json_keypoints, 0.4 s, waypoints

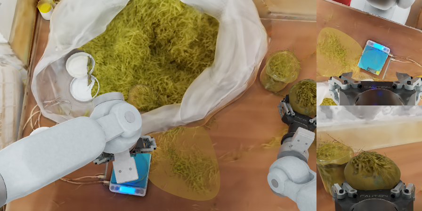R 558 -411 65, 86 -28 -43, -31 -95 0, 84. L 314 69 205, 0 0 -100, -34 94 0, 101. Camera 133 -27 1250, 29 3 -96, 10 -100 0
{"right": {"points": [455.5, -376.9, 117.3, 574.7, -361.1, 65.5, 542.1, -460.1, 65.3]}, "left": {"points": [314.0, 69.8, 324.6, 293.2, 126.2, 204.4, 334.1, 12.7, 204.7]}}

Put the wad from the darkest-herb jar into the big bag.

{"right": {"points": [382.3, -358.3, 159.7, 497.1, -333.3, 107.0, 479.1, -424.9, 106.9]}, "left": {"points": [314.1, 69.9, 324.5, 293.0, 126.3, 204.4, 334.2, 12.5, 204.7]}}
